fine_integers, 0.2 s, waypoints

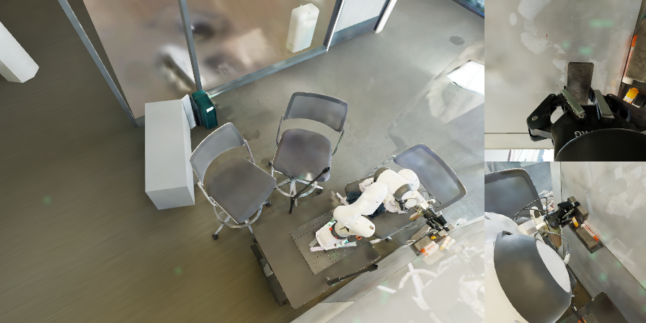R 556 -292 274, 7 -100 1, 1 -1 -100, 51. Camera -826 -131 1980, 20 44 -87, 91 -42 0
55552,-29202,27405,-563,21702,-21933,5102

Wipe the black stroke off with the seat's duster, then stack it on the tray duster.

54952,-29033,27167,-623,22473,-21194,1115
